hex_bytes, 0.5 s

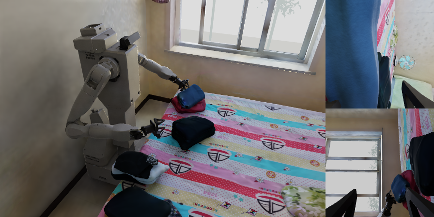R 6 1089 1391, 88 -1 48, 1 100 0, 63. L 249 1215 2110, 68 27 -68, 17 -96 -21, 59. Camera 1375, 0 56 83, 100 0 0

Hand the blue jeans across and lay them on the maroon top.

8008008008008008004E67D479A5BD8358037FE54D
